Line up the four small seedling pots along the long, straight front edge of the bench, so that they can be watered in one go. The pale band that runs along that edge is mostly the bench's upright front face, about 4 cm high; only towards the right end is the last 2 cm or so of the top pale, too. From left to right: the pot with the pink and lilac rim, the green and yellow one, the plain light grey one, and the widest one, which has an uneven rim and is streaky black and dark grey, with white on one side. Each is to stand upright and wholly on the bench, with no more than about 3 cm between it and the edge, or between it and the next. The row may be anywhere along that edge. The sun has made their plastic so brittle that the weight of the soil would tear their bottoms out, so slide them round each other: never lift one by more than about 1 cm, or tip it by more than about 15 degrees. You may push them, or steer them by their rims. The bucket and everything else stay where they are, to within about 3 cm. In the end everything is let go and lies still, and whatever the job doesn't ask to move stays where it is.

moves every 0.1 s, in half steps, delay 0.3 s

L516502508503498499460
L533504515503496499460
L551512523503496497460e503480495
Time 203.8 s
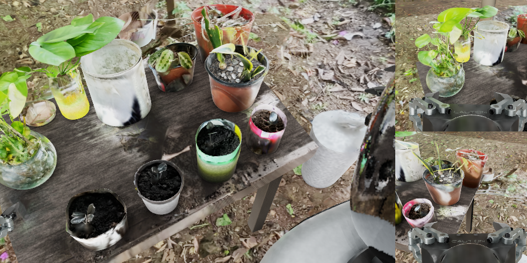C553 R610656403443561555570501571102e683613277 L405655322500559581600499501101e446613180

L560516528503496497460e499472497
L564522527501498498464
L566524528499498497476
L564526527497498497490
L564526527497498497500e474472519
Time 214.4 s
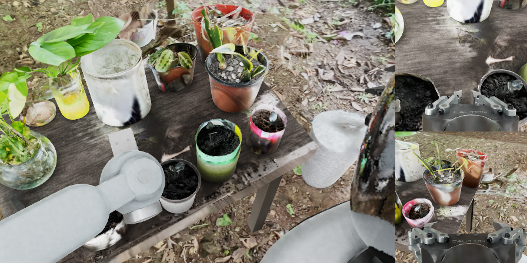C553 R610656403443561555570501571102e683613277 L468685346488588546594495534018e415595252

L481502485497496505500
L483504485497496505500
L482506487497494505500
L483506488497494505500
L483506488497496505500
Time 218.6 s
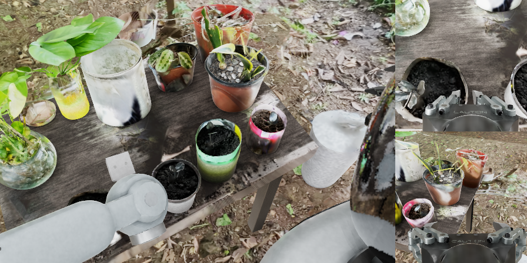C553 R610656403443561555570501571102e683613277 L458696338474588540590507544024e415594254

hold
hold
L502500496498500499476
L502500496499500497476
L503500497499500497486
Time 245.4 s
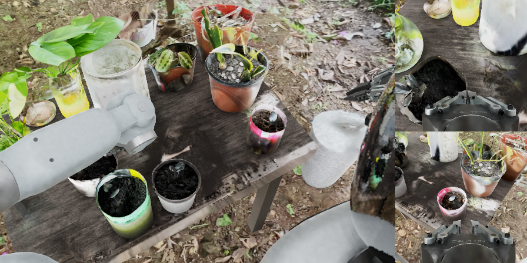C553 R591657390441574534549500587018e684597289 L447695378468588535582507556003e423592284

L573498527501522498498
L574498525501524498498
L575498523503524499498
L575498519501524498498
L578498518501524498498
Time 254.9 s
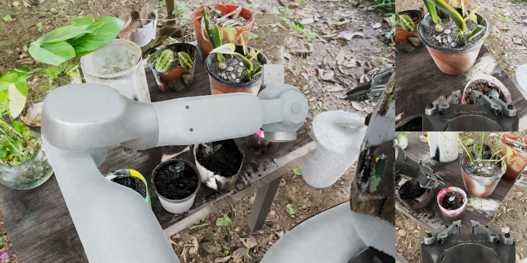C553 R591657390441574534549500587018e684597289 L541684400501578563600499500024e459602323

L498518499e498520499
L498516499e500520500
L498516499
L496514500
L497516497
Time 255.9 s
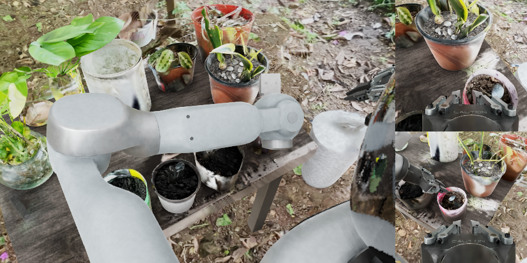C553 R591657390441574534549500587018e684597289 L541690400501578563600499500024e459607322

L501504498
L499504497
L499504497
L499504497
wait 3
L500500500498500499477
L500500500498500499477
L499500502500500500486
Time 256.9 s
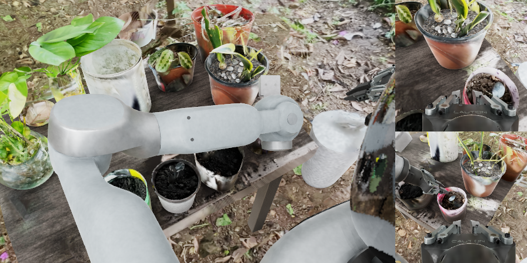C553 R591657390441574534549500587018e684597289 L541691400500578562600499500024e459608323

hold
hold
hold
hold
hold
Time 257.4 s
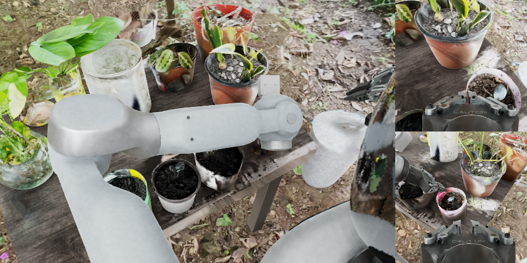C553 R591657390441574534549500587018e684597289 L540691400501579562600499500004e458608322

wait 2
L492496503
L481492507
L460492515
L441494523
L432494528
L429494529
L425494529
L423494528
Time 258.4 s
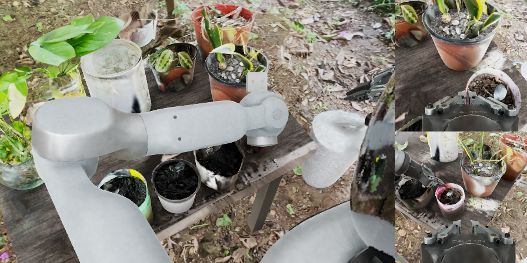C553 R591657390441574534549500587018e684597289 L533691402502579561600498499004e454606319

L422494526
L423494524
L422494521
L419494518
L418494506
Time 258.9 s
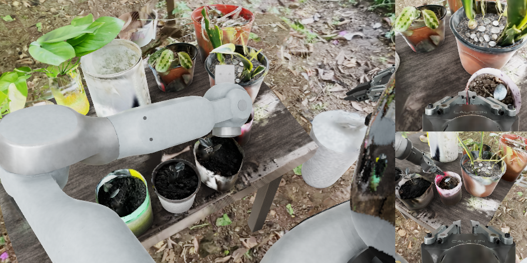C553 R591657390441574534549500587018e684597289 L516691408502579561600498499004e444604312

L419494500
L424496489
L427496482
L428496474
L430496470499496502497
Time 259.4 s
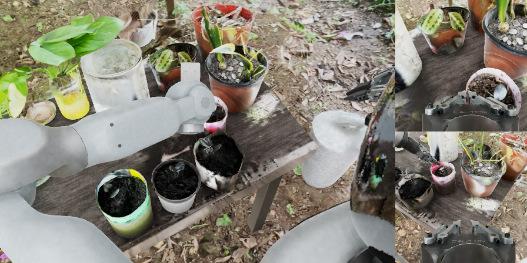C553 R591657390441574534549500587018e684597289 L497691409501579562600499500004e435602303

L433496469
L435496468502496501497
L434496465
L435496464500494500497
L435496464500494500497
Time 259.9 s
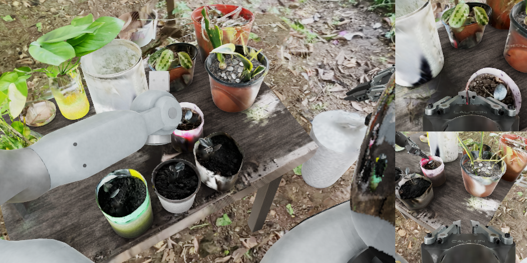C553 R591657390441574534549500587018e684597289 L480691402500579561600499501004e426600291

L437496464502494501497
L435496464500494500497
L436496462500494500497
L433496463
L437496464
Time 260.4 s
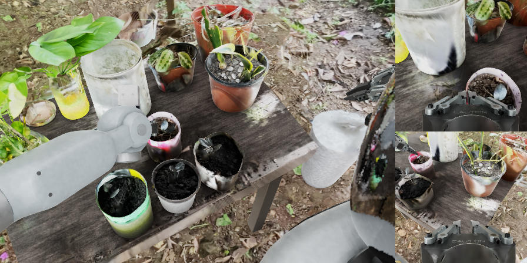C553 R591657390441574534549500587018e684597289 L466691393498579562600499505004e420599278

L435496464500496500497
L433496463
L435496464
L435496464
L436496462
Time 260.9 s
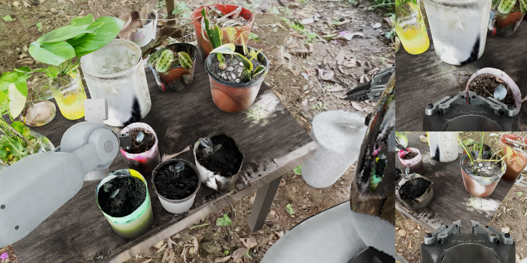C553 R591657390441574534549500587018e684597289 L449691382496579561600498508004e416598261

L434496461501496503497
L434498461e500488447
L438498458500496500497e502488448
L439498456500492500497
L440496453502490501497
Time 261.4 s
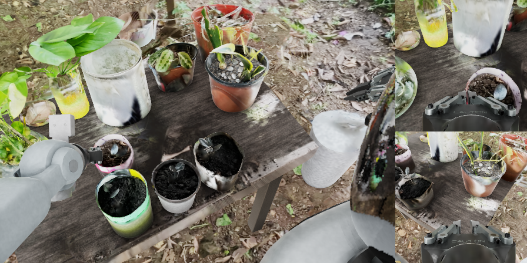C553 R591657390441574534549500587018e684597289 L434691372496579561600499508004e414597246

L449496448502488501497
L454498446500486500497
L462498443500482500497
L467498438500478500497
L481496436500474500497
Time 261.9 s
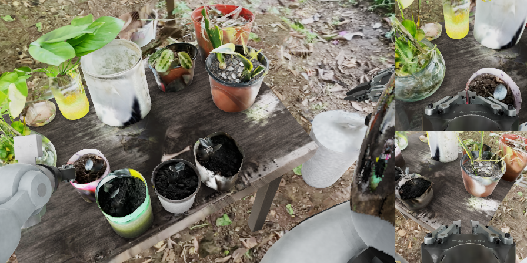C553 R591657390441574534549500587018e684597289 L420691360491579561599499516004e416597231

L490498436500472500497
L503498435501470498497
L510498434501468498497
L520496437501468498497
L526498439501468498497
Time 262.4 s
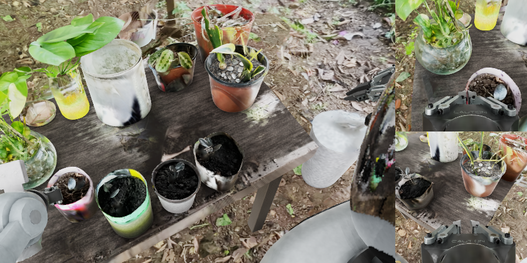C553 R591657390441574534549500587018e684597289 L413691343477579557592500538004e419600217

L533498443500468500497
L535498448500470500497
L528496469501484498497
L523496478501488498497
L517496473502486501497
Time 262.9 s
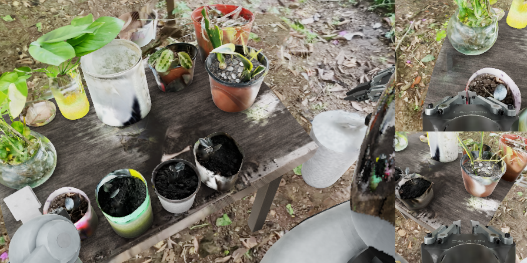C553 R591657390441574534549500587018e684597289 L417691327460579547576500565004e422601210

L519496478502490501497
L517496482500490500497
L508496486500492500497
L510498492
L508498488502496501497
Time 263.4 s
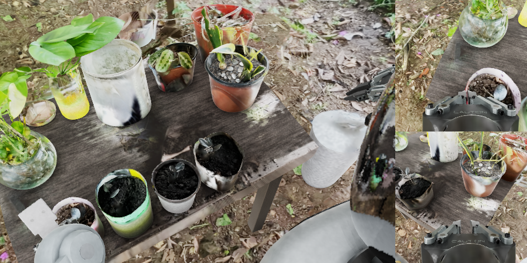C553 R591657390441574534549500587018e684597289 L422691320456579543569499573004e422601210

L506498487500494500497
L507498490
L506500492
L506502492
L503502495
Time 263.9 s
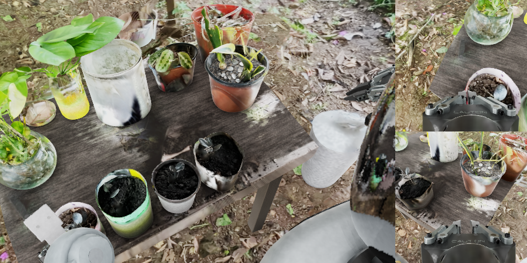C553 R591657390441574534549500587018e684597289 L424691316454579540565499576004e422601210

hold
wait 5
L501500498500500500515
L501498498500500500515
L501494498500500500512
L497490501
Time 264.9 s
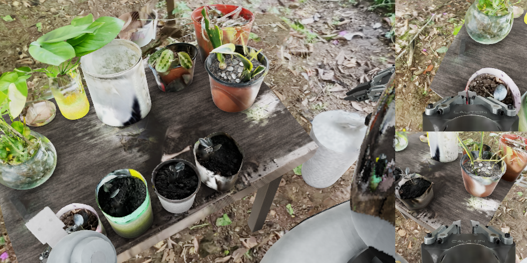C553 R591657390441574534549500587018e684597289 L425691316453579540564499577005e422601209

L497468503
L497450503
L487434514
L477426520503498503500
L468422527505498504500
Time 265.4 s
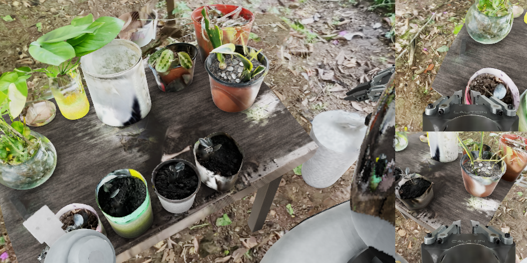C553 R591657390441574534549500587018e684597289 L425688315454580539564499577017e423602207

L467426529
L458438529
L457450531503498503500
L474472519
L490488508
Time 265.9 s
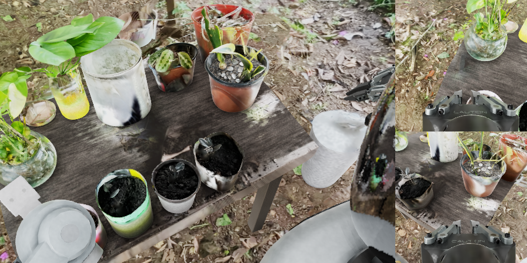C553 R591657390441574534549500587018e684597289 L420671319453579540564499577017e425604205

L497496503
L497496501
L497496501
L497496501
L497496501
L497496501
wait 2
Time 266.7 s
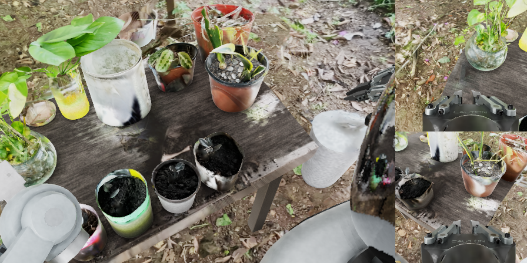C553 R591657390441574534549500587018e684597289 L416667322452578540564499577017e424603207

hold
hold
hold
hold
hold
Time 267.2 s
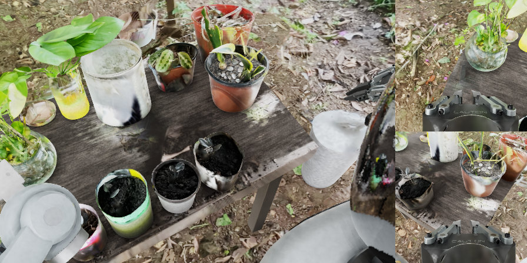C553 R591657390441574534549500587018e684597289 L416666322452578541564499577017e424603207

hold
hold
hold
hold
hold
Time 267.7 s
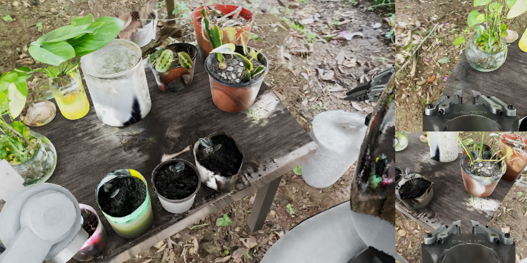C553 R591657390441574534549500587018e684597289 L416666322452578541564499577017e424603207

hold
hold
hold
hold
hold
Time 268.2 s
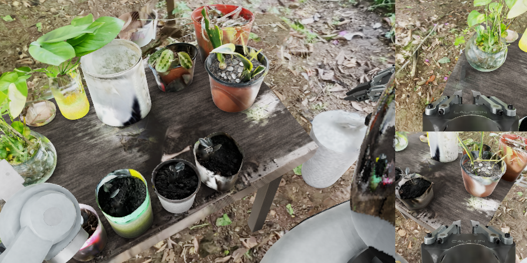C553 R591657390441574534549500587018e684597289 L416666322452578541564499577017e424603207

done
